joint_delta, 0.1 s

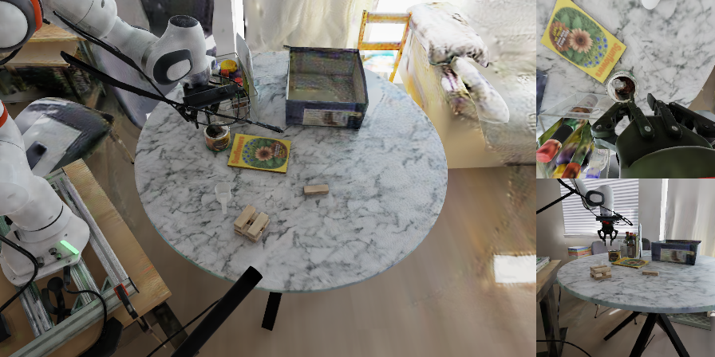R joints -11 8 17 -137 -4 145 -69, 499 56 110, -1 0 -100, -98 21 1, 35. Camera 131 -729 942, 38 47 -80, 78 -63 0

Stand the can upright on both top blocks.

R497542490508487536495500
